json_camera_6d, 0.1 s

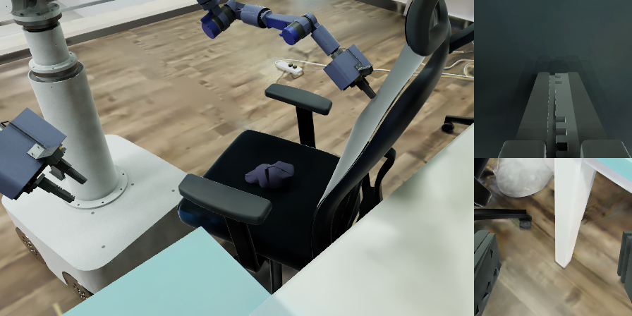R -301 54 681, 70 61 37, -15 63 -76, 41. L 397 -190 1101, 65 76 -1, -61 51 -60, 0. Camera 1353, 0 -77 -64
{"right": {"position": [-0.301, 0.054, 0.681], "rotation": [0.699, -0.481, -0.530, -0.146, 0.629, -0.763], "gripper": 0.041}, "left": {"position": [0.397, -0.190, 1.101], "rotation": [0.456, -0.396, -0.797, -0.612, 0.511, -0.604], "gripper": 0.000}}

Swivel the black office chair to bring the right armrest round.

{"right": {"position": [-0.301, 0.054, 0.681], "rotation": [0.699, -0.481, -0.529, -0.146, 0.629, -0.764], "gripper": 0.041}, "left": {"position": [0.401, -0.182, 1.090], "rotation": [0.442, -0.386, -0.810, -0.639, 0.497, -0.586], "gripper": 0.000}}
